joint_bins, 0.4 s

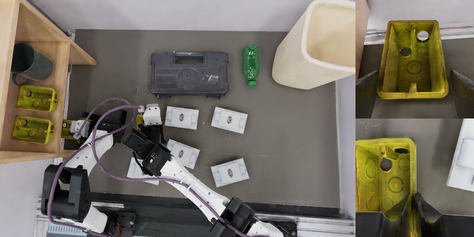R joints 56 139 122 -43 27 43, 360 139 56, 61 12 -78, 11 -99 -6, 7. L joints -5 120 64 -38 -83 -95, 344 440 45, 8 99 -13, 100 -8 0, 85. Camera 314 -1 861, 11 6 -99, 4 -100 -6

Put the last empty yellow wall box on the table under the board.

127 127 129 124 125 121 0 128 128 128 128 128 128 243
